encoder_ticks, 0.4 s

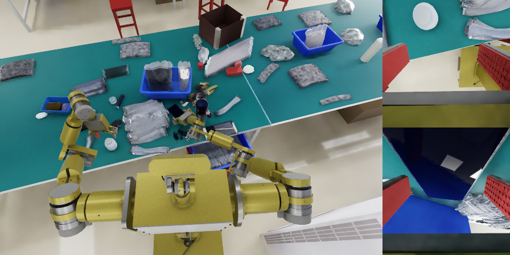R joints -57 107 -152 54 -8 -48 33, 674 26 20, 63 35 -69, -59 80 -14, 83. L joints -137 -71 118 -117 -59 140 -59, 413 418 220, 1 0 -100, -1 -100 0, 81. Camera -147 -17 1235, 51 -3 -86, -5 -100 0
1403,3265,316,2668,1955,1507,2420,83,484,1246,3392,722,1381,3641,1382,81

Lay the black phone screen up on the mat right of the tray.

1403,3253,316,2680,1968,1506,2407,83,484,1246,3392,722,1381,3641,1382,83
